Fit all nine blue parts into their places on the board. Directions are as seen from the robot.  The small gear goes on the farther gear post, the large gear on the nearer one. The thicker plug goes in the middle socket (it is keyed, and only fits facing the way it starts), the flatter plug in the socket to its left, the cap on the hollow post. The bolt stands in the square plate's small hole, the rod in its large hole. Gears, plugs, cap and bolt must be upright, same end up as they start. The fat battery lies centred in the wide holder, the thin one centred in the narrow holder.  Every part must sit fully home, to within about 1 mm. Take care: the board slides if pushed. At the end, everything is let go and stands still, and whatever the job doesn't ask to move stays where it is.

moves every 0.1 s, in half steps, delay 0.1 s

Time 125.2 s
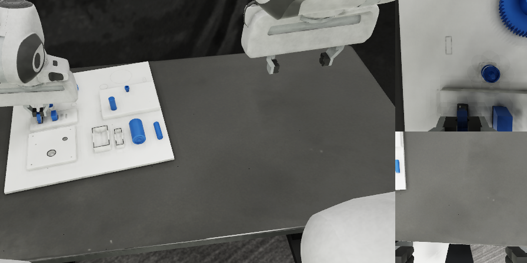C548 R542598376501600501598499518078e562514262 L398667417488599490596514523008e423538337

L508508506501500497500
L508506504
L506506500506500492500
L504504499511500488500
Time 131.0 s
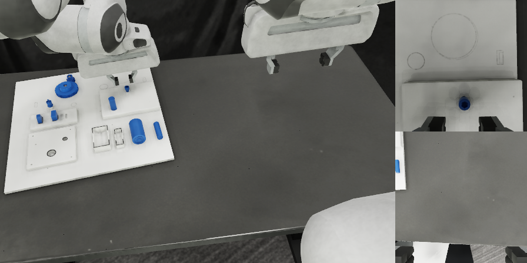C548 R542598376501600501598499518078e562514262 L451661440503600500597497522028e436545343

L501522516501496508500
L501520516501496508500
L501516516501496508500
L501510516501496508500
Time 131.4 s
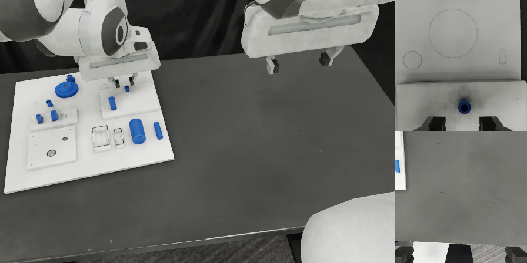C548 R542598376501600501598499518078e562514262 L451664440504600500597497522028e436546343

L501506516502496508500
L501504516502496508500
L500504515501496508500
L499504509501498508500
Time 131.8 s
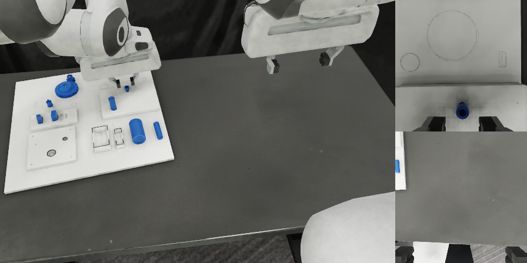C548 R542598376501600501598499518078e562514262 L451664442503600500597497523028e437547344

L497504505500500506500
hold
L495500497
L497498497
